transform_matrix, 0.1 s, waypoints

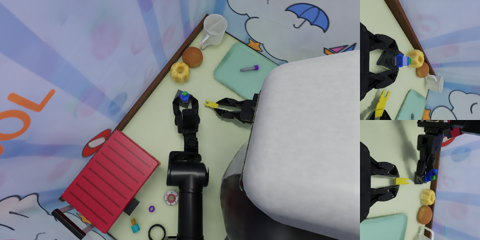R 206 -195 38, 81 19 -55, 23 -97 1, 21. L 339 -146 43, 57 -69 -44, -77 -63 -1, 45. Camera 200 85 871, 12 -17 -98, -82 -58 0
right matrix: 0.532 0.231 0.815 0.206 0.136 -0.973 0.187 -0.195 0.836 0.011 -0.549 0.038; gripper: 0.021
left matrix: 0.277 -0.773 0.570 0.339 -0.348 -0.634 -0.691 -0.146 0.896 -0.007 -0.444 0.043; gripper: 0.045

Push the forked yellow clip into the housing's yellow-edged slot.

right matrix: 0.527 0.246 0.814 0.229 0.135 -0.969 0.206 -0.179 0.839 0.001 -0.544 0.043; gripper: 0.008
left matrix: 0.285 -0.769 0.572 0.338 -0.354 -0.639 -0.683 -0.145 0.891 -0.008 -0.455 0.041; gripper: 0.033
